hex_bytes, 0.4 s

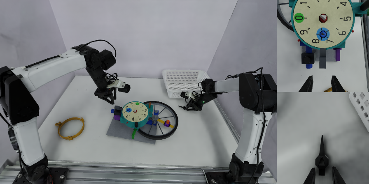R 345 648 590, -45 87 22, 42 -1 91, 27. L -111 450 452, 34 94 -5, -19 2 -98, 23. Camera 666, 2 66 75, 100 -2 0

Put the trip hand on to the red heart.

8047FF7FE800800800B66800800800800800800C3A
